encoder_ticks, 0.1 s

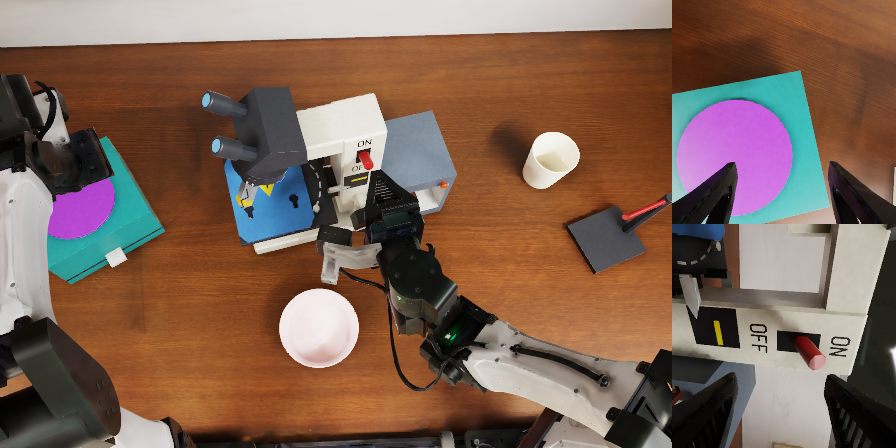R joints 47 83 30 42 36 -84, 338 -32 207, 97 19 -15, 14 3 99, 57. L joints 20 98 81 -44 2 -2, 407 383 180, 48 11 -87, 33 -94 7, 59. Camera 24 44 888, 37 -3 -93, -4 -100 1
2579,2993,2388,2523,2452,1089,57,2274,3161,2972,1549,2075,2026,59

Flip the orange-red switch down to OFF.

2550,3023,2431,2537,2397,1064,58,2300,3296,3143,1459,2046,2002,58
